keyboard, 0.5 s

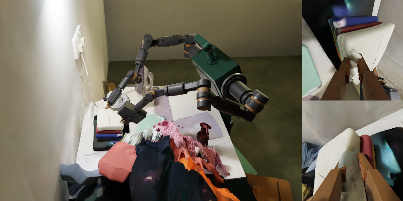R -286 1129 1542, -56 66 -51, -4 59 81, 14. L -170 1123 1420, -58 78 23, -81 -59 -4, 9. Camera 1264, 0 56 83, 100 0 0

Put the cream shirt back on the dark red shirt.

R> a2 f4 s1 x14 L> a2 f4 x9
